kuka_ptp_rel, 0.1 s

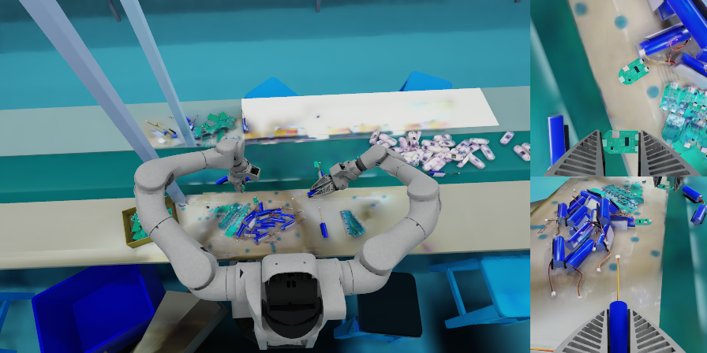R joints 15 -58 -125 -68 54 31 67, 445 -175 57, -16 74 -66, 98 21 0, 18. L joints -34 43 122 -108 -24 37 -59, 483 156 70, 0 -1 -100, -94 35 0, 36. Camera -113 45 1291, 47 0 -88, -4 -100 -2

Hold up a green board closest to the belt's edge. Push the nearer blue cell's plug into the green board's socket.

R: PTP_REL {A1 1.75, A2 0.56, A3 -3.08, A4 0.12, A5 1.68, A6 -0.18, A7 -1.09}
R: GRIP(13.0)
L: PTP_REL {A1 1.02, A2 -2.48, A3 -1.55, A4 1.54, A5 -1.48, A6 2.43, A7 0.55}
L: GRIP(31.5)
